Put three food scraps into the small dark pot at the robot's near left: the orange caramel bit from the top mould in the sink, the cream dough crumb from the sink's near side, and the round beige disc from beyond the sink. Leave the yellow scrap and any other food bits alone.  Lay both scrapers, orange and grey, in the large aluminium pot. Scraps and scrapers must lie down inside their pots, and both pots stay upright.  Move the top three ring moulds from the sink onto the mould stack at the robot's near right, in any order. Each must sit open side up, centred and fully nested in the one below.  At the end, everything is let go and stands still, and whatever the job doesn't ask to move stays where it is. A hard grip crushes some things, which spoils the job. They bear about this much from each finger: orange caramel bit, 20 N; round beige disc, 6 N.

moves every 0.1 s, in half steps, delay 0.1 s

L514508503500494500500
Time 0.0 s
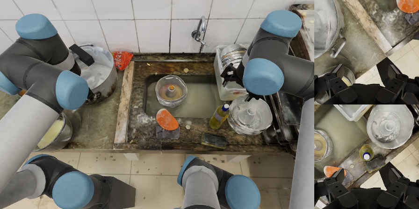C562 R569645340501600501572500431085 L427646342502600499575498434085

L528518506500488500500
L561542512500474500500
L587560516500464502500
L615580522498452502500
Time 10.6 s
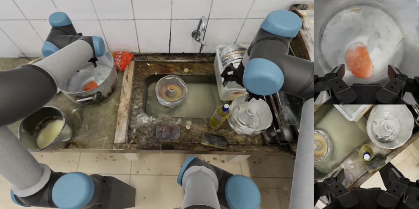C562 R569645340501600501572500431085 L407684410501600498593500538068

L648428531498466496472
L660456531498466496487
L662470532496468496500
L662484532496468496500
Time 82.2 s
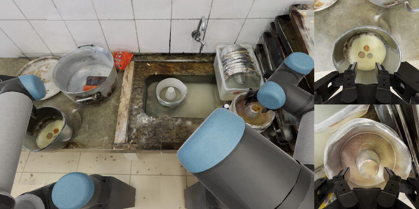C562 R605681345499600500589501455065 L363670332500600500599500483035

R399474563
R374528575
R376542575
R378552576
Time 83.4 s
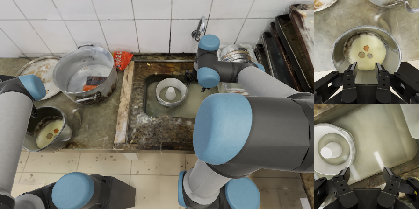C562 R542697382500600500589500455065 L363670332500600500599500483035

R376554577
R389566570
R401578563
R441580538
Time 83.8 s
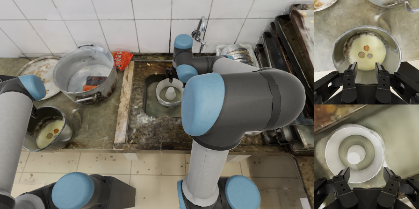C562 R519710396500600500589500455065 L363670332500600500599500483035

R471570520
R496540506
R496518504
hold
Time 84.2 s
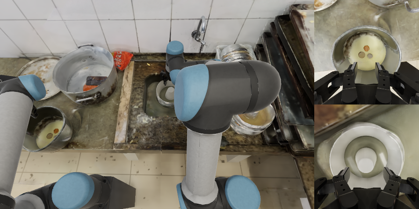C562 R516718399500600500589500455065 L363670332500600500599500483035

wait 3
R498524500
R496544500
R496564500
R496568500
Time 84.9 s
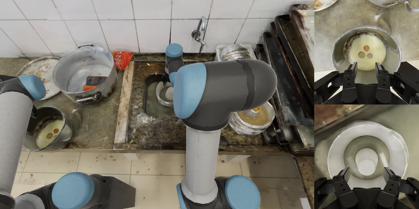C562 R515723399500600500589500455065 L363670332500600500599500483035

R498554498
R500536496
R502516496
R500510496
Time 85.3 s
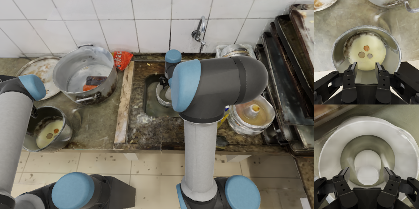C562 R515732399500600500589500455065 L363670332500600500599500483035

R500502498500500500470
R502500498500500500470
R502500498500500500473
R502498498500500500487
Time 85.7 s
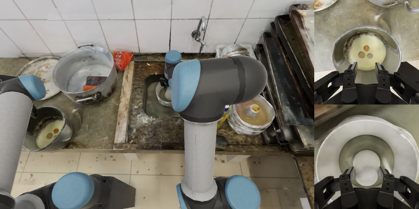C562 R514732399500600501589501455048 L363670332500600500599500483035

R502498496500500500487
R502498496500500500487
R502496496
hold
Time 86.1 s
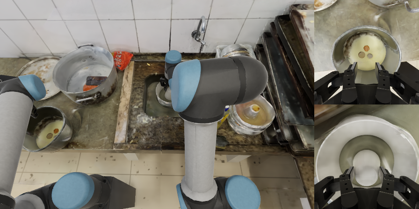C562 R515732399500600500589501455048 L363670332500600500599500483035

hold
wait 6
R500482500
R500462500
R500418502
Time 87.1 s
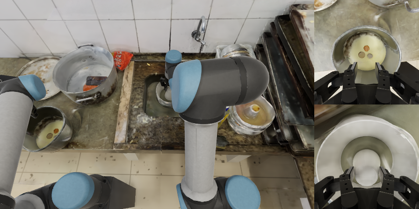C562 R515729398500600500589500455048 L363670332500600500599500483035

R500386502
R500354504
R502346502
R512342497
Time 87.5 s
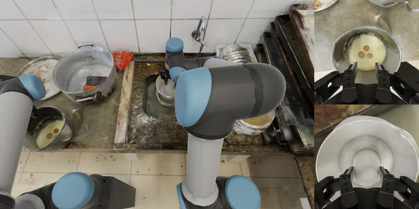C562 R515706398500600500589500455048 L363670332500600500599500483035

R525344490
R544352477
R558358470
R579374455
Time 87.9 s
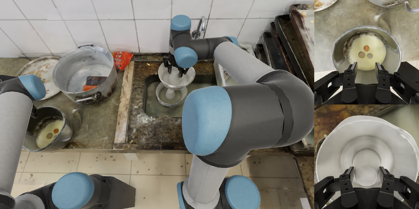C562 R522679394500600500589500455048 L363670332500600500599500483035

R592384450
R607408439
R615422434
R624442427
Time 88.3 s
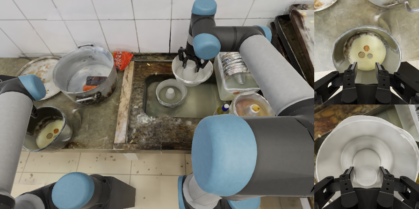C562 R540661383500600500589501455048 L363670332500600500599500483035

R626448425
R628456423
R628456425
R628458425
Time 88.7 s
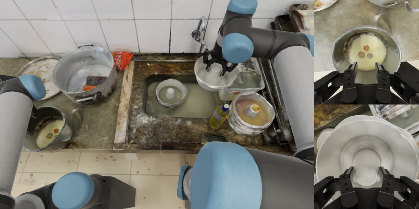C562 R561653371500600501589501455048 L363670332500600500599500483035

R626458425
R628462423
R630466423
R626502425
